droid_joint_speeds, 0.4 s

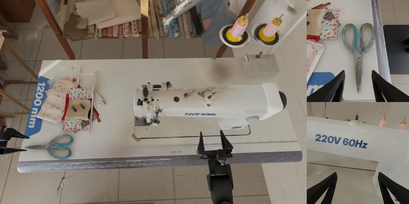R joints -4 46 -12 -106 -41 2 23, 590 -436 142, 100 4 0, 4 -99 13, 70. L joints 68 -53 -64 66 85 -79 -59, 575 273 77, 1 -67 -75, -100 -1 -1, 45. Torso joints 160. Base. Camera 425 -200 827, 40 -3 -92, -2 -100 3

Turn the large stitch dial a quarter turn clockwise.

[0.12, 0.36, -0.09, 0.37, 0.24, 0.35, -0.39, 0.30, 0.00, 0.00, 0.00, 0.00, 0.00, 0.00, 0.00, 0.54, 0.000, 0.000, 0.000, 0.000]
